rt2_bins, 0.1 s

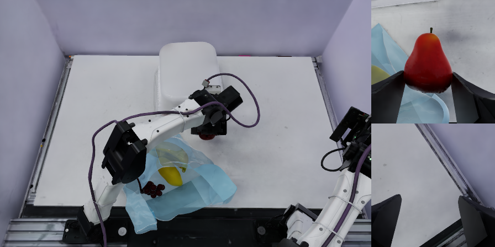R 198 -452 279, 67 -46 -58, -57 -82 0, 78. L 312 -56 121, 45 0 -89, -2 -100 0, 58. Camera -168 12 974, 51 1 -86, 0 -100 -1

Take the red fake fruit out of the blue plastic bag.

0 128 128 128 128 128 128 41 122 119 123 128 128 126 208
